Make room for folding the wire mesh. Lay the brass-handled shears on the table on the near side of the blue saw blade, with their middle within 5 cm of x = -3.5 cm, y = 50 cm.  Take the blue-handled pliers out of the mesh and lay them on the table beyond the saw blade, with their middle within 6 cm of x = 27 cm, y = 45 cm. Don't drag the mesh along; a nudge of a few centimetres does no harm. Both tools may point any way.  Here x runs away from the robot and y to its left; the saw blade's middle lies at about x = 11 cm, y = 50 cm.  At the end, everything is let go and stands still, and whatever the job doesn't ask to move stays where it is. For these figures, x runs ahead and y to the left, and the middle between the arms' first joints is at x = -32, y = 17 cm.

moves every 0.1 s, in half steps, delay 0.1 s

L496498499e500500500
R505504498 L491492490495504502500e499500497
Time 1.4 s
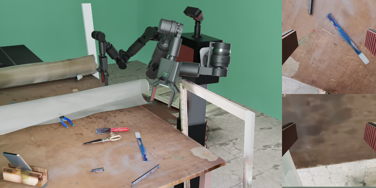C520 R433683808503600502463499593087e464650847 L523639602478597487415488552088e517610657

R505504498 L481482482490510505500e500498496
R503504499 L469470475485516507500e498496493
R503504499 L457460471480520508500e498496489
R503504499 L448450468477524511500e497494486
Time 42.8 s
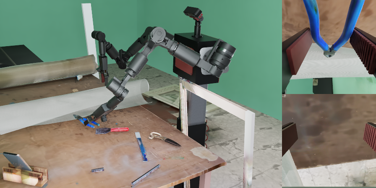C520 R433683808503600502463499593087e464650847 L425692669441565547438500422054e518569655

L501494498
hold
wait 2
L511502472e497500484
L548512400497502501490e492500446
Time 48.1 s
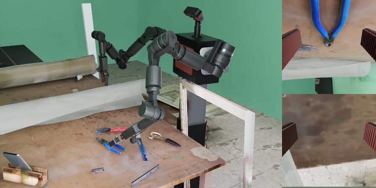C520 R433683808503600502463499593087e464650847 L467696618441565549436499423080e519571619

L508472495
L508472495
L507474492
L507480494
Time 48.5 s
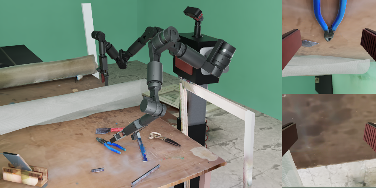C520 R433683808503600502463499593087e464650847 L469690616441565549436499423080e520567619

L503490497
hold
hold
hold
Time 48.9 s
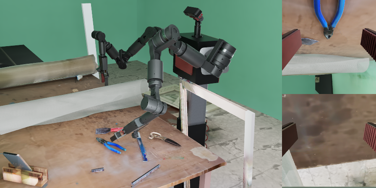C520 R433683808503600502463499593087e464650847 L470688616441565549436499423080e521565619

hold
hold
hold
hold
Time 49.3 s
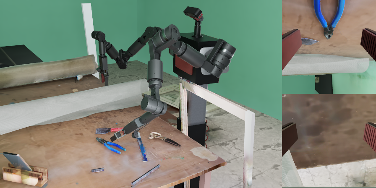C520 R433683808503600502463499593087e464650847 L470688616441565549436499423080e521565619

hold
hold
hold
hold
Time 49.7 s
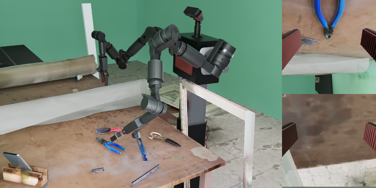C520 R433683808503600502463499593087e464650847 L470688616441565549436499423080e521565619

hold
hold
